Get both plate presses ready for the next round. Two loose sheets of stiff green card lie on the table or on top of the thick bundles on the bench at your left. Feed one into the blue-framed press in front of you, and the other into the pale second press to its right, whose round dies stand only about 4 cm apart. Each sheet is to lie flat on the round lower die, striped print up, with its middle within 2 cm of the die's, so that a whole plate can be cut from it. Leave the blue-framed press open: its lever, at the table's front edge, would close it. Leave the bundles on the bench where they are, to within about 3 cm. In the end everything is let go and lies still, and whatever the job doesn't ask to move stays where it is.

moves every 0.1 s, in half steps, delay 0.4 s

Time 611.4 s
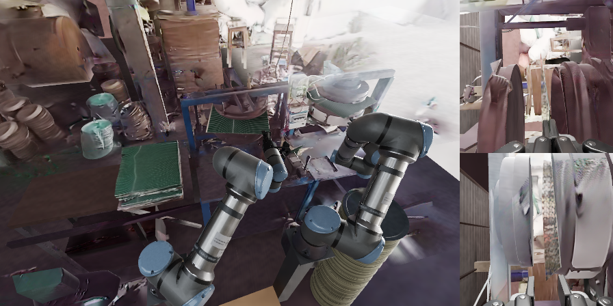C544 R674686511493501600500600499027 L547691493488501599500600500002

L506540524
L503538513
L502534509
L501528504
L499518502
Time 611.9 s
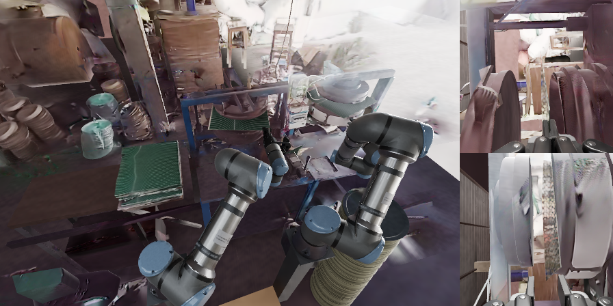C544 R674686511493501600500600499027 L549694503486501599500600499002

L499512502
L499506502
hold
hold
hold
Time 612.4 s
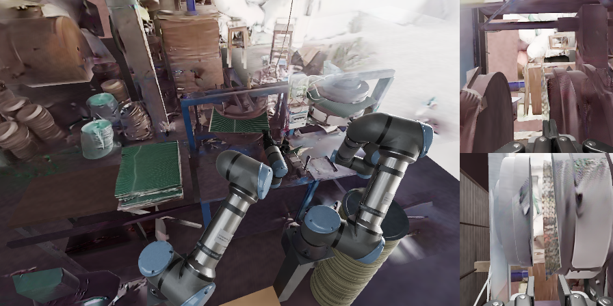C544 R674686511493501600500600499027 L549699505486501599500600499002

hold
L500498500500498500518
L500498500500498500518
L500500500500498500518
L500500500500500500518
L504500485500500500512
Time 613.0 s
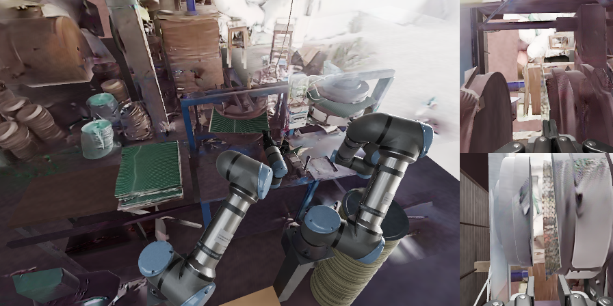C544 R674686511493501600500600499027 L549700505486501599500600499002

L506500471
L509498446
L510494426
L514482404500500500505
L515472388500500500505
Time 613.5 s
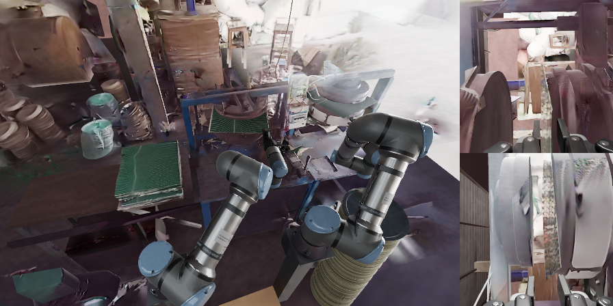C544 R674686511493501600500600499027 L549700505485501599500600499020

L515466396500500500507
L511462410500500500507
L507470438500500500506
L505478462
L502486478
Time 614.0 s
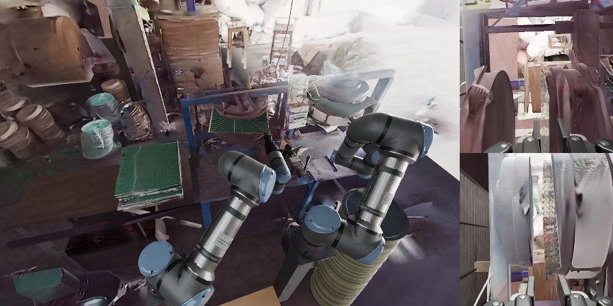C544 R674686511493501600500600499027 L551699495485501599500600499020

L501492490
L500494494
L499496496
L499496498
hold
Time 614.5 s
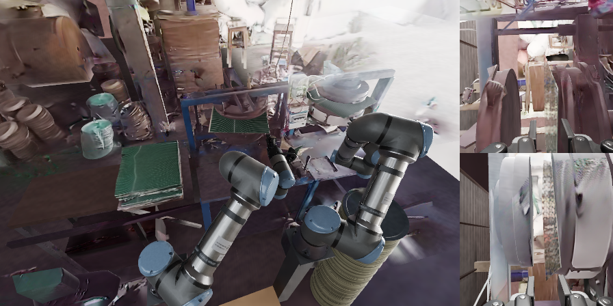C544 R674686511493501600500600499027 L552695484485501599500600499028

hold
hold
hold
hold
hold
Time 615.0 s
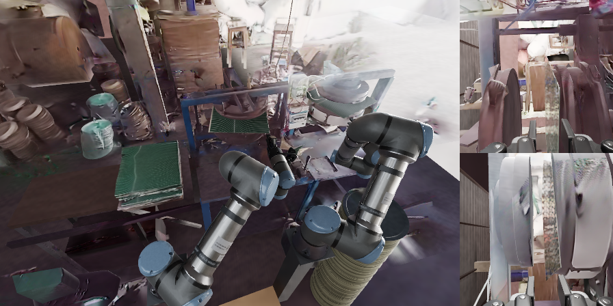C544 R674686511493501600500600499027 L552695484485501599500600499028

hold
hold
hold
hold
hold
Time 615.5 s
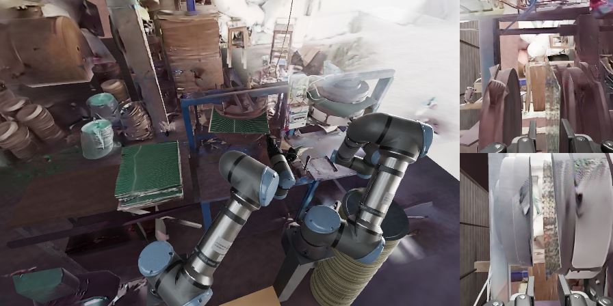C544 R674686511493501600500600499027 L552695484485501599500600499028

hold
hold
hold
hold
hold
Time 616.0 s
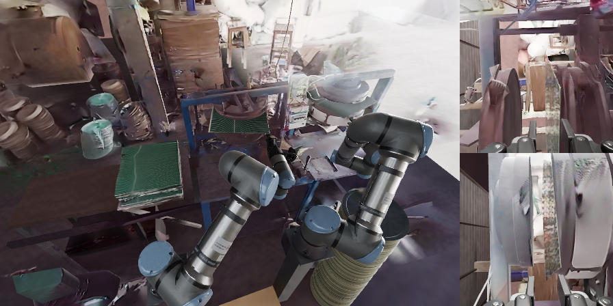C544 R674686511493501600500600499027 L552695484485501599500600499028

hold
hold
hold
hold
hold
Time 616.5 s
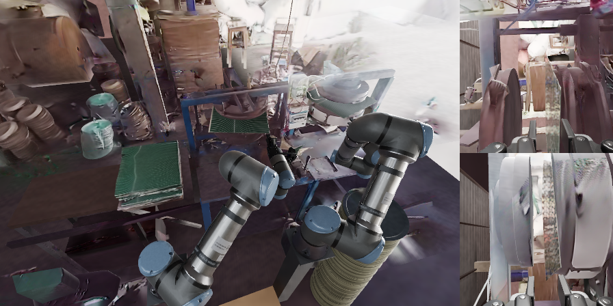C544 R674686511493501600500600499027 L552694484485501599500600499028

done
